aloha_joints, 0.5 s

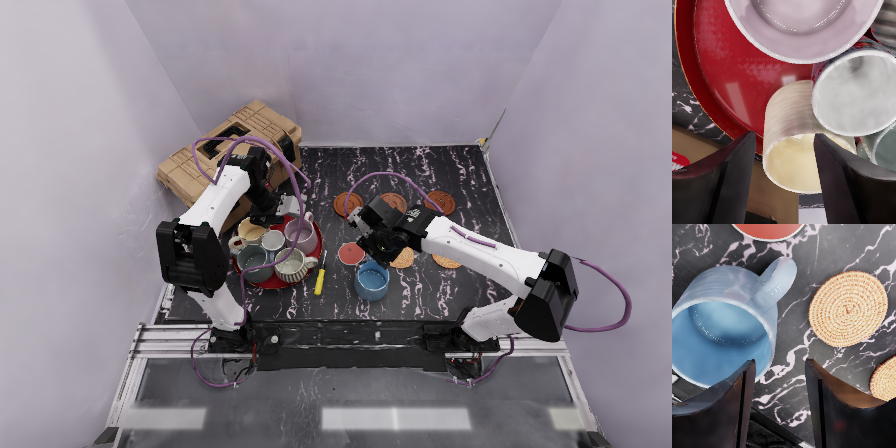R joints 50 84 69 -55 4 0, 198 -89 128, 28 21 -94, 75 -66 8, 38. L joints -9 101 87 -73 14 89, 329 245 123, 1 -24 -97, -99 13 -5, 42. Camera -126 23 852, 51 2 -86, 0 -100 -3
[-0.156, 1.757, 1.515, -1.271, 0.238, 1.547, 0.46, 0.878, 1.469, 1.197, -0.956, 0.072, -0.003, 0.41]

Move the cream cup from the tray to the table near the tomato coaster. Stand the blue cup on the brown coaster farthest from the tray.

[-0.019, 1.841, 1.635, -1.320, 0.184, 1.749, 0.46, 0.895, 1.473, 1.210, -0.986, 0.090, -0.003, 0.41]
